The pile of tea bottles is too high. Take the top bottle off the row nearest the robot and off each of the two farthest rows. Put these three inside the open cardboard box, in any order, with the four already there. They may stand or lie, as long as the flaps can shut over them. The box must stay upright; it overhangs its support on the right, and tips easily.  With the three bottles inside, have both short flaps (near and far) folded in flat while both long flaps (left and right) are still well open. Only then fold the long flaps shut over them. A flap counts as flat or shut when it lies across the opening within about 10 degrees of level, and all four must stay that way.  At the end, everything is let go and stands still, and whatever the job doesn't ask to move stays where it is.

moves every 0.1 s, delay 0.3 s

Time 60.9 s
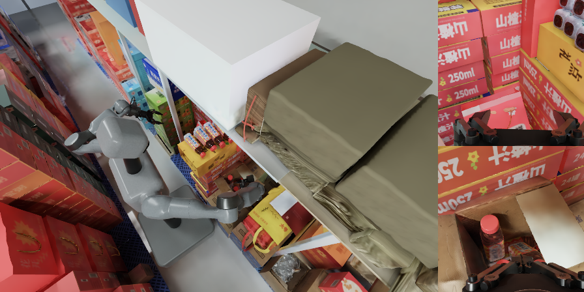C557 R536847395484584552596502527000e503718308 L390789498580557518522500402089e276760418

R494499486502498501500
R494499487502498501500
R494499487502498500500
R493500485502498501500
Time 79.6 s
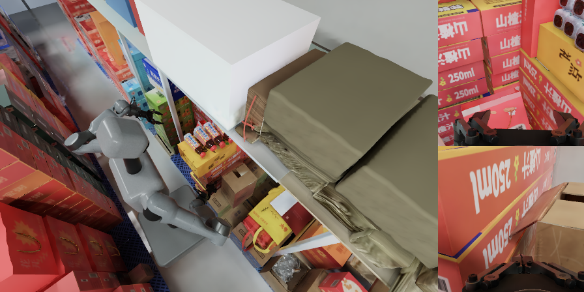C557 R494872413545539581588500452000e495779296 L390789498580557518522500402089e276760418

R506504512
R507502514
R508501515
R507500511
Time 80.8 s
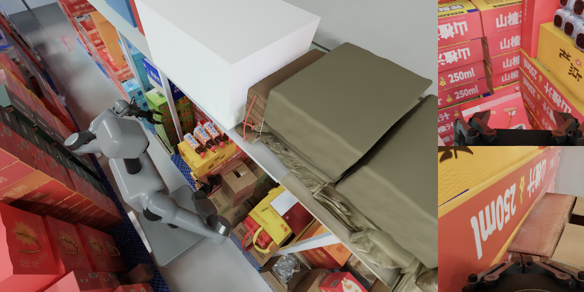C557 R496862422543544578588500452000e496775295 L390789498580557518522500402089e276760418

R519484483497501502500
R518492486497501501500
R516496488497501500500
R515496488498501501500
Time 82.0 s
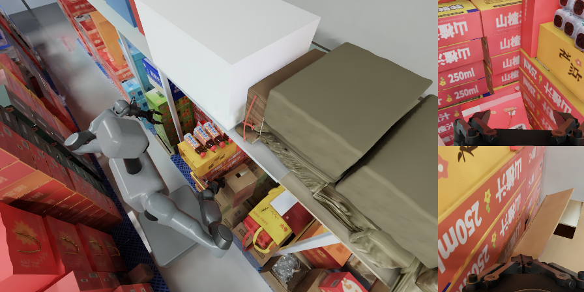C557 R507855409539558572588501452000e496761281 L390789498580557518522500402089e276760418

R510509491
R507509494
R503509497
R498491494499500500514
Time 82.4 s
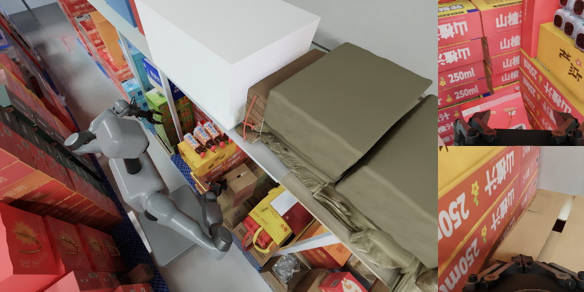C557 R511858406538559571588501452000e495760279 L390789498580557518522500402089e276760418

R494474489498500501508e496481485
R492462482497501502540e490474475
R492460477495501502536
R490461472494501503540
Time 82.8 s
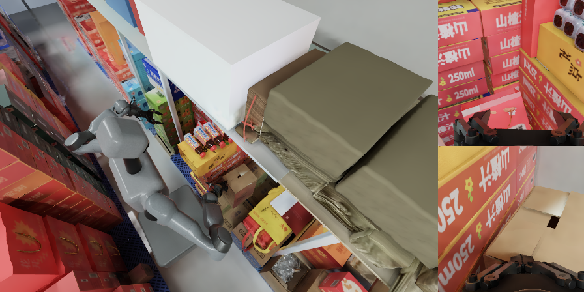C557 R510855403538561570588500452008e494757275 L390789498580557518522500402089e276760418

R491459472495501504540
R497473484498501502540
R503487496501501499529
R502498499500500500514
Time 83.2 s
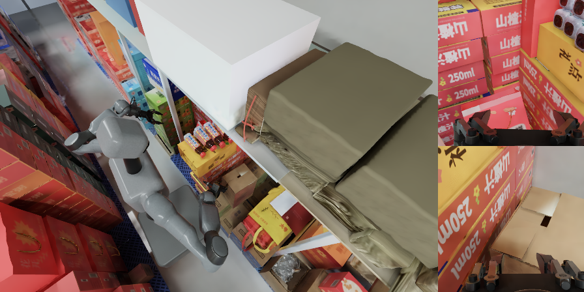C557 R504842392534570563588500452060e489749266 L390789498580557518522500402089e276760418

hold
hold
hold
hold
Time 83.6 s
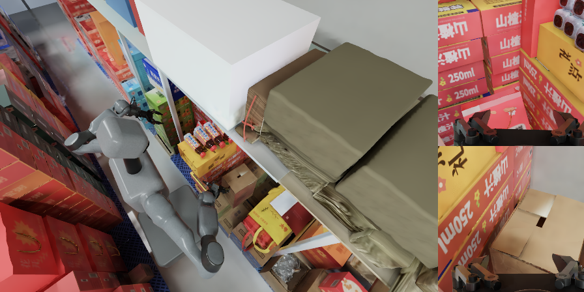C557 R505838391535569563587500451089e485746261 L390789498580557518522500402089e276760418

hold
hold
hold
hold
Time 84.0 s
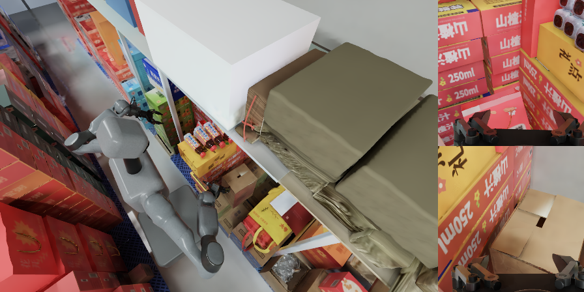C557 R505838391535569563587500451089e485746261 L390789498580557518522500402089e276760418

hold
hold
hold
hold
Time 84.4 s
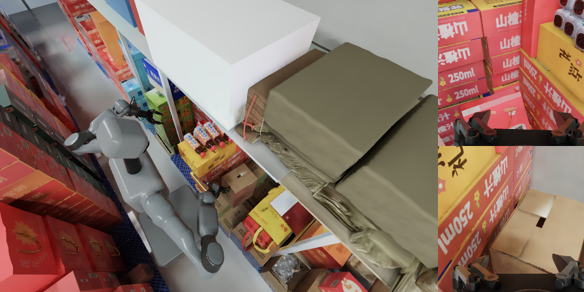C557 R505838391535569563587500451089e485746261 L390789498580557518522500402089e276760418

hold
hold
hold
hold
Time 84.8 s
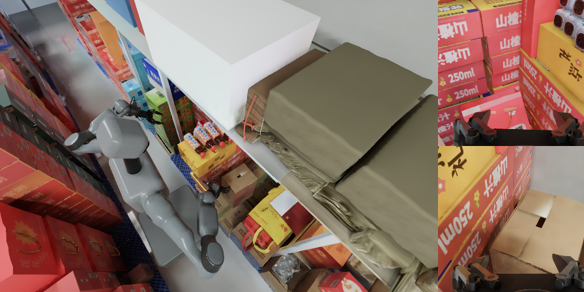C557 R505838391535569563587500451089e485746261 L390789498580557518522500402089e276760418

done
